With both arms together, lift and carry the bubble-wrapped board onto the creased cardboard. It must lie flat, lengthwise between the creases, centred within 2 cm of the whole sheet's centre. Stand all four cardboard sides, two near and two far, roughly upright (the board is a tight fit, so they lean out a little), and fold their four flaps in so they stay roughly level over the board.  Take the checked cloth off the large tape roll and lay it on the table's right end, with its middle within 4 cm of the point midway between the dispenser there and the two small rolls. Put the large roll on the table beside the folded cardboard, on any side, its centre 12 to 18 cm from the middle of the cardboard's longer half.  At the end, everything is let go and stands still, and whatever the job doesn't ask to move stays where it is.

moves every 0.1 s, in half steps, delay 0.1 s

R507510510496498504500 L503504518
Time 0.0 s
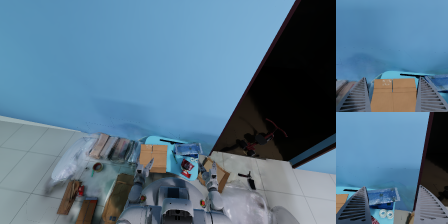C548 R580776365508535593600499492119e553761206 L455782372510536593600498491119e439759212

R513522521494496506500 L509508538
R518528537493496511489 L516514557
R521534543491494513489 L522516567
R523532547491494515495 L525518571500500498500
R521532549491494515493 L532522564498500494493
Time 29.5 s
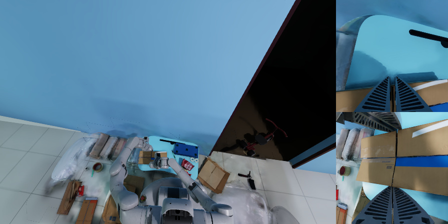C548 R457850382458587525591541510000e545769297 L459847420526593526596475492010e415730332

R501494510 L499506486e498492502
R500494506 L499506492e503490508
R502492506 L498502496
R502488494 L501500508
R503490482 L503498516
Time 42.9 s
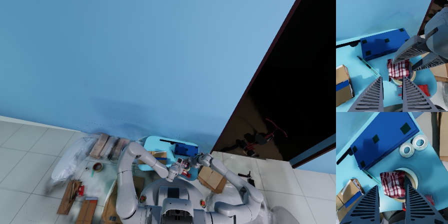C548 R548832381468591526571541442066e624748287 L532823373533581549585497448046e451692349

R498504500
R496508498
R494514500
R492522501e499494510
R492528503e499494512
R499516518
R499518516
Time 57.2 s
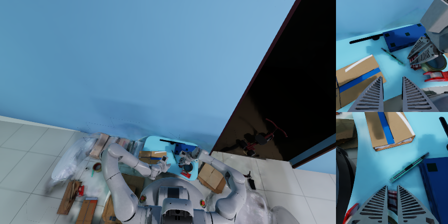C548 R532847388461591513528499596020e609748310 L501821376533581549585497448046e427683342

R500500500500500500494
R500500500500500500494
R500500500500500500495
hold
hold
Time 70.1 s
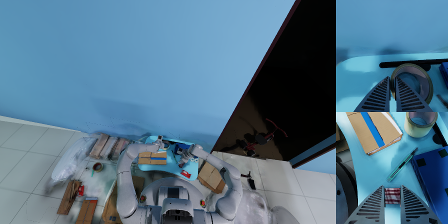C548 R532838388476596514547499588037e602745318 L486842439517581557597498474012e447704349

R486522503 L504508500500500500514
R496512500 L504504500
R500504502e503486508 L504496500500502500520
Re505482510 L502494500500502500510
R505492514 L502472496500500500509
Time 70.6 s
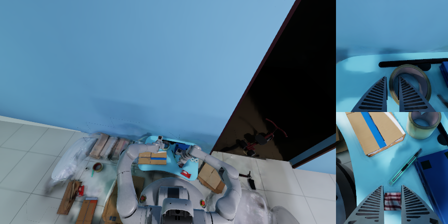C548 R529842388475596514547499588041e600746318 L486843439517581557596498474029e447704349

R505492514 L497454492500500500505
R500498504 L495434492500500500506
L493426490
L496446494e463464490
Re505482510 L491448491502500500510e457466489
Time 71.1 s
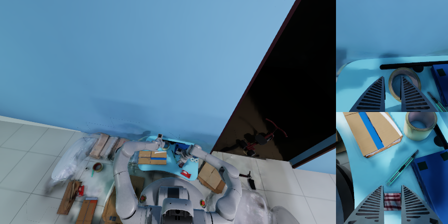C548 R530842390475596515547498588041e600745319 L487832437518581556596497474038e442695348

Re505482510 L487444479500500500510
R505492512 L489438481500500500506
L493456492
R500502494 L485470493
R500502496 L479474491
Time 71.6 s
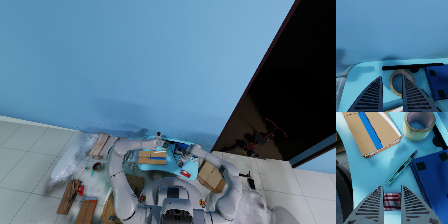C548 R530841391475596516547497588041e601743320 L485819434518580557596497474047e433685344

L478472493
Re503484510 L482476495e471488488
Re503482510 L486480495e475492490
R501494510 L490490497
L490492499
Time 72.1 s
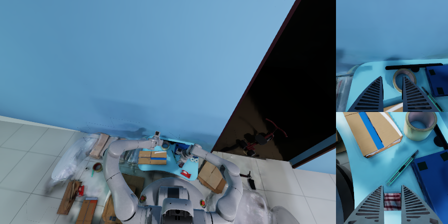C548 R530841390475596516547498588041e602741321 L481813432518581556596497474047e428681342

L490494499
R500502496 L490494497
R500502496 L490494497
L490492499
Re503484508 L492492499
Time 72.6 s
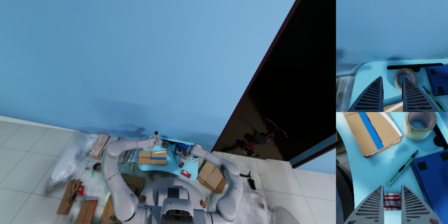C548 R530841390475596516547498588041e602741321 L479811431518581557597497474047e426680341

Re503486508 L496496498
R503494510
hold
R501506492
R502506494
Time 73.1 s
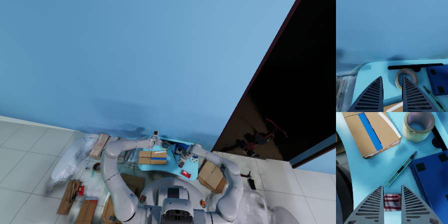C548 R530841391475596516547497588041e602739322 L478810431518581557597497474047e425679340

R500504496
hold
hold
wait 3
R500510500
R498520498
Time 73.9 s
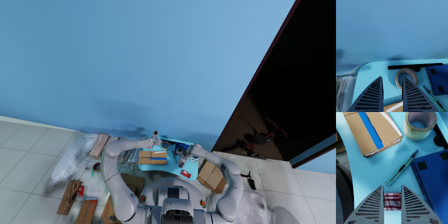C548 R530842390475596516547498588041e603739322 L478810431518581557596497474047e425679340

R498536498
R498550494
R497544492
R497536490
R501522492
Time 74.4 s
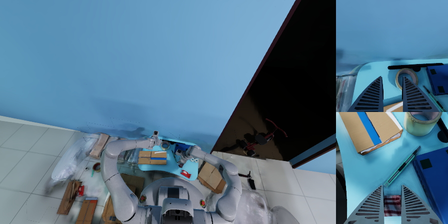C548 R530849391476596516547497588041e601742321 L478810431518581557596497474047e425679340

R503514490
R517508485
R529508480
R543506477
R549504477
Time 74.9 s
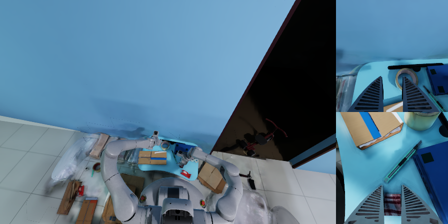C548 R534851389475596516547497588041e604742319 L478810431518581557596497474047e425679340

R555504476
R555504476
R555502478
R555500480
R549500483
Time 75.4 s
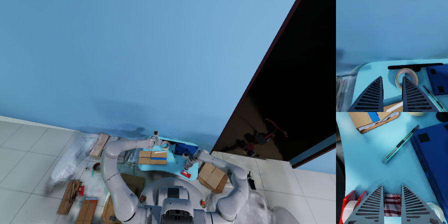C548 R546852384475596516547498588041e613740312 L478810431518581557596497474047e425679340

R539500485
R522498493e509504487
R508494497e502506494
R501478492
R501460492
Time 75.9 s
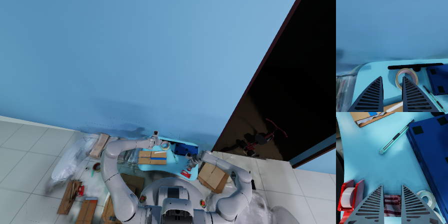C548 R551850383475595517547497588041e617739309 L478810431518581557596497474047e425679340

R518432499
R538418497
R560418496
R572424495
R584432494
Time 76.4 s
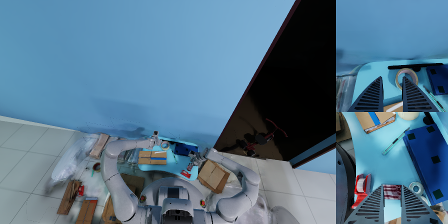C548 R558834381475596515547498588041e624731305 L478810431518581557596497474047e425679340

R588438492
R562458496
R534478500e511496481
R516490499e503504492
R513500489
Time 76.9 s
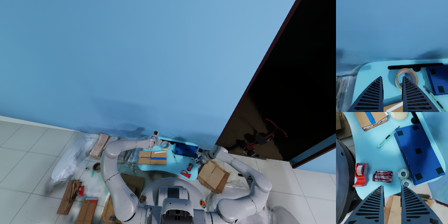C548 R573823381475595517547497588041e631724298 L478810431518581557596497474047e425679340

R513502489
R512498493
R510496495
R508496495
R504498498
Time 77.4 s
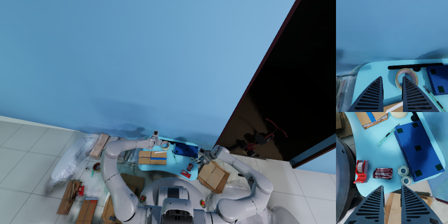C548 R575822379475596516547498588041e631724296 L478810431518581557596497474047e425679340

hold
hold
hold
hold
hold
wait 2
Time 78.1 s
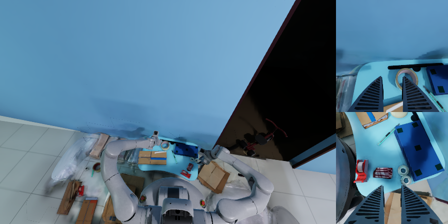C548 R576822379475596516547498588041e631724296 L478810431518581557596497474047e425679340

hold
hold
hold
hold
hold
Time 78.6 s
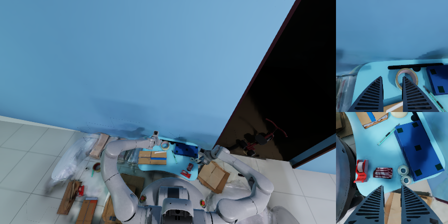C548 R576822379475596516547498588041e631724296 L478810431518581557596497474047e425679340

hold
hold
hold
hold
hold
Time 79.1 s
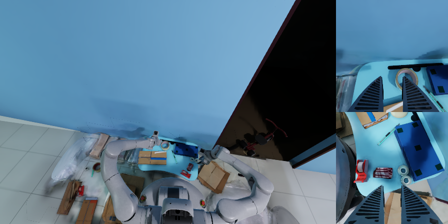C548 R576822379475596516547498588041e631724296 L478810431518581557596497474047e425679340

done
